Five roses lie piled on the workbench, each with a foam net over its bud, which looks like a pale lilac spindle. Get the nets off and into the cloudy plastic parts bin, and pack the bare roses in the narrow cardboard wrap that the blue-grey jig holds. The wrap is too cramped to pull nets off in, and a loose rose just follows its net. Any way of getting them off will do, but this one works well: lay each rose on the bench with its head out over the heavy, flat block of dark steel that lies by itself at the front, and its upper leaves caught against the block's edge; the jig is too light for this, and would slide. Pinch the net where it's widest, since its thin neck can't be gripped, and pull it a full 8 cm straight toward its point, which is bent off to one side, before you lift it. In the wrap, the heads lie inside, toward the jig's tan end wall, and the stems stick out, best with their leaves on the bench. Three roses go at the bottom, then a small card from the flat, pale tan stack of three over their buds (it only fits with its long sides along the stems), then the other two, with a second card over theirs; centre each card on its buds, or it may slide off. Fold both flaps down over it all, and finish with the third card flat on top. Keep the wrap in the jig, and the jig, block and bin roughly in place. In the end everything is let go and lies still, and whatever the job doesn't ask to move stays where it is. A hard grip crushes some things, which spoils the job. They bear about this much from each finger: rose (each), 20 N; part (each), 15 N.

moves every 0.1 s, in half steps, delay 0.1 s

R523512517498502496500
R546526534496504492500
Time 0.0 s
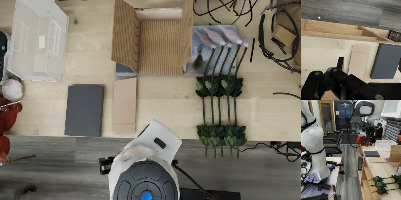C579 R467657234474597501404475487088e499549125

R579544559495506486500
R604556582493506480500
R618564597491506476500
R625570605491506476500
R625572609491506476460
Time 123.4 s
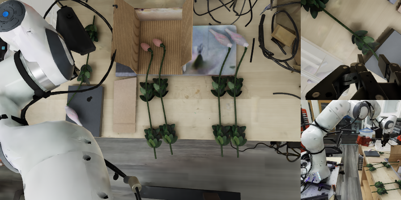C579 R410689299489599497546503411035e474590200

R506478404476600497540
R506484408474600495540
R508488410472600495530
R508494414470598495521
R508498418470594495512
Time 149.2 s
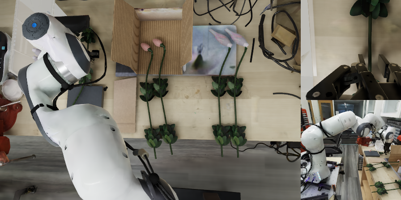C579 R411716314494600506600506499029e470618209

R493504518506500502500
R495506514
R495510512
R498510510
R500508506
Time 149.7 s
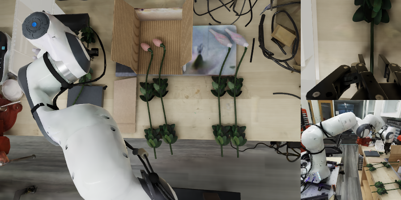C579 R410716316493600507600507499029e470620209

R502502504502500500478
R502498502502500500478
R502496500500500500479
R502496498500500498489
R504496498
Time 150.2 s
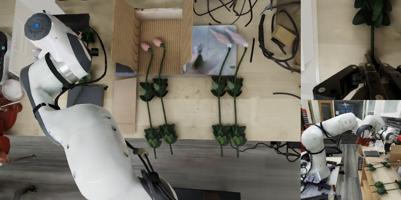C579 R410717317493599509600507499007e470621209

R504498498
R504498498
R504498498
R502498498
R502498498
R502498496
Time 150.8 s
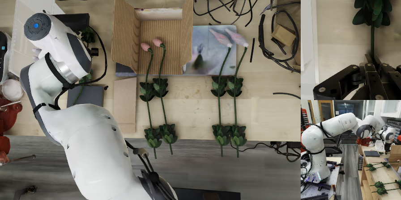C579 R410717317493599509600507499007e470621209

R502498496
R502484502
R502470508
R500440508
R498416506
R498432500
R496454496
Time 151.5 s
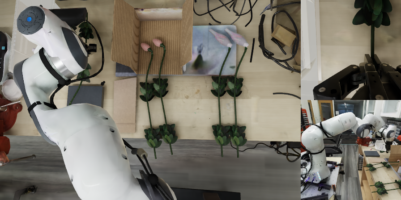C579 R411710319494599509600506499007e469620209

R496480492
R496500490e512494503
R496504490e512496503
R496504492
R500506496
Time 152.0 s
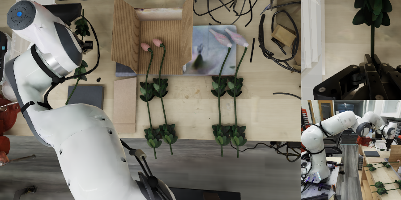C579 R410705319495599509600505500007e470617209

R502506498
R500506498
hold
hold
hold
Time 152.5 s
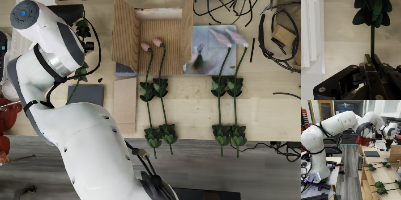C579 R410706318494599508600506499007e471617209

hold
hold
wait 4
R504466498504506500500
R508432494506510500500
R519388477510522500500
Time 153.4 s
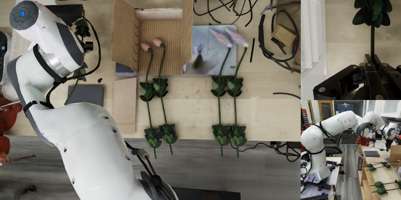C579 R410705319493599509600507498007e471615208

R532350463512530497500
R546328444514538497500
R557322429514544497500
R568326417516552499500
R578336409516556501500
